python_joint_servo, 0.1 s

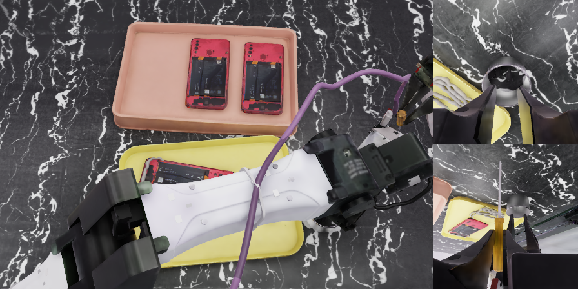R joints -8 112 104 -90 -9 48, 320 -299 155, -11 16 -98, -83 -55 1, 10. L joints -70 139 126 -54 -12 -25, 207 -193 56, 33 -29 -90, -68 -74 -1, 28. Camera -6 -7 710, 44 0 -90, 1 -100 0
right.servo_j([-0.143, 1.954, 1.822, -1.572, -0.150, 0.836])
right.gripper.move(0.010)
left.servo_j([-1.221, 2.423, 2.202, -0.943, -0.216, -0.430])
left.gripper.move(0.028)

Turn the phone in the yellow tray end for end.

right.gripper.move(0.000)
left.servo_j([-1.157, 2.315, 2.167, -1.043, -0.088, -0.213])
left.gripper.move(0.038)
